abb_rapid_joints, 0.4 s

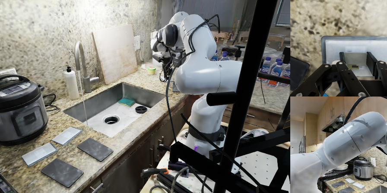R joints -53 59 -6 -62 6 119 75, 421 -641 19, -2 2 -100, 72 -69 -2, 41. Camera -89 639 577, 42 -78 -47, -88 -48 0
MoveAbsJ [-53.1,59.3,-5.7,-61.7,5.6,119.2,75.3], vmax, fine, tool0;
g_MoveTo 41.0;

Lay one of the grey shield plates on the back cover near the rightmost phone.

MoveAbsJ [-53.4,58.8,-5.4,-63.0,5.9,121.0,74.5], vmax, fine, tool0;
g_MoveTo 25.6;
